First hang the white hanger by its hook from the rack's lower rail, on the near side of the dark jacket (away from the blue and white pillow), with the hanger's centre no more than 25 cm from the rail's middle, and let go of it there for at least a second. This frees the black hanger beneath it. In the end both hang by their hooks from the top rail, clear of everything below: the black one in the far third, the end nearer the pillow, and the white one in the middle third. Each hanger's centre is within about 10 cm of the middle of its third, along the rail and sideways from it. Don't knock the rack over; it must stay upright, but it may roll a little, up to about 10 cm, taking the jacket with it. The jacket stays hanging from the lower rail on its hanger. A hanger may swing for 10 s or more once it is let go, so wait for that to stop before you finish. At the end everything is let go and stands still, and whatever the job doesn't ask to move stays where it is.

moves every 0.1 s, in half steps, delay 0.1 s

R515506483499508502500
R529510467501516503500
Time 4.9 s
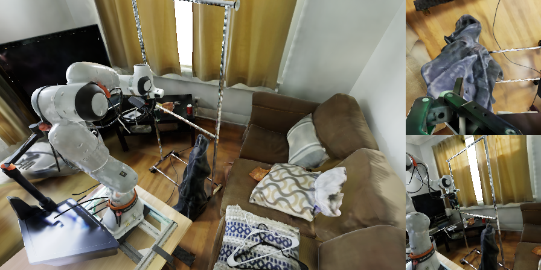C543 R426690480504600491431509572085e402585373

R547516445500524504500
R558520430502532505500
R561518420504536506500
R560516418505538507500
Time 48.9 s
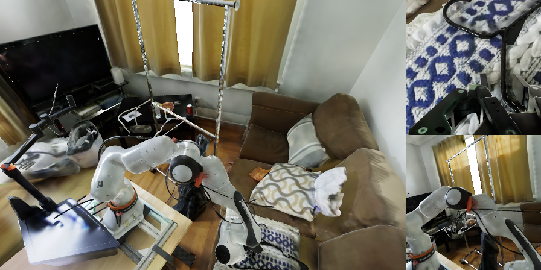C543 R571790340554577534544509410033e487649371

R507514490496504498468
R504514491496502500470
R501514489496500500479
R498516490496500500488
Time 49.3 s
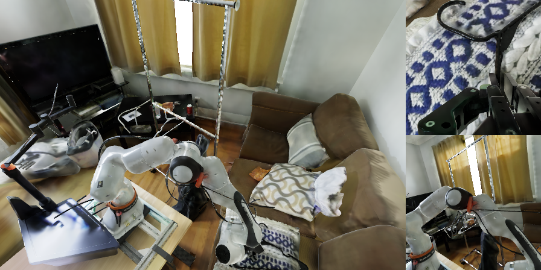C543 R573790339556576533542508410009e487649371

R495516491497500501494
R495514493497500501494
R495514493497500501494
R495514493
R495514493
R495514493
R495512493
R495496493
R495480493
R495454493
R495426493
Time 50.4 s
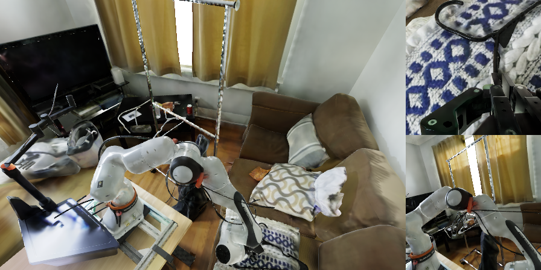C543 R573791339556576532542508409006e487649371

R493414497
R487406505
R481424511
R474444516
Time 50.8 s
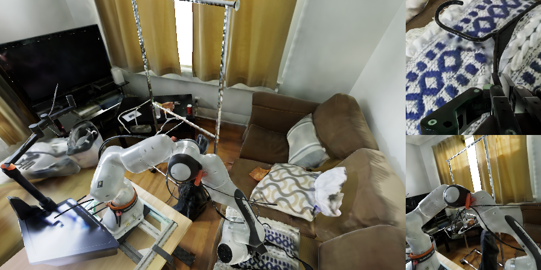C543 R576783336557576530541506409006e486645371

R472464517500496504495
R471474519499496506495
R473478518499496506495
R476476517500496504495
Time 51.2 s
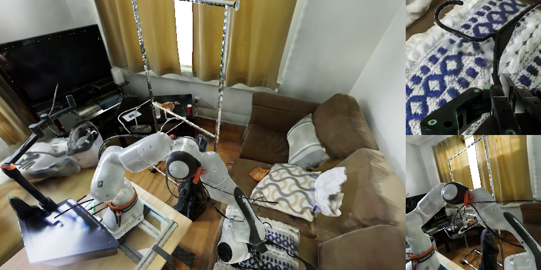C543 R575780336557576530540506409006e485642371

R478476514
R482482509
R486490502
R492498498
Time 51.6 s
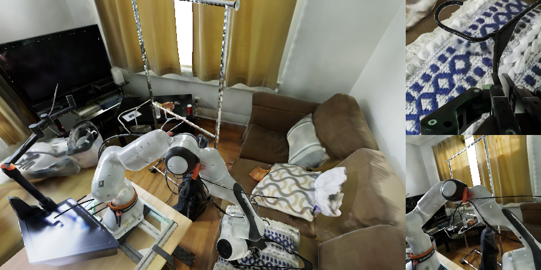C543 R573777339556577531542506409006e484639373

R496502498
R503506499
R504504500
R506504501
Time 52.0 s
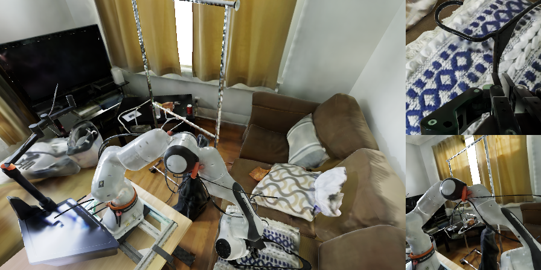C543 R572777338555577531541506409006e483638373

R506504501
R506504501
R505504498
R505504498
R506504496
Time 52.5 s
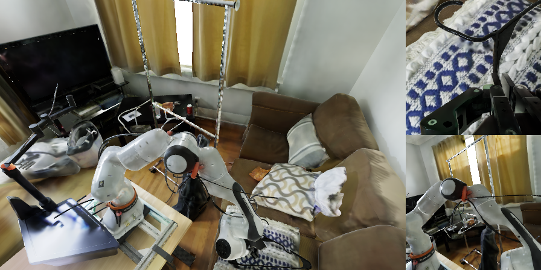C543 R572777339555577531542507409006e483638373

R506504496
R494488508503496504495
R482470518506494505495
R462438537512488512495
R444406553517486515495
R425376568522482519495
